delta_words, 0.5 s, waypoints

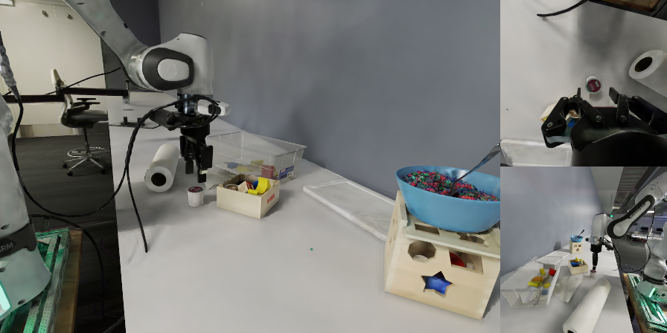R -136 276 719, -2 100 -1, -60 0 80, 69. Camera 362, 1 32 95, 100 -4 0

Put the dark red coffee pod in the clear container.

R left 3 down 55 tipright 1 close 1
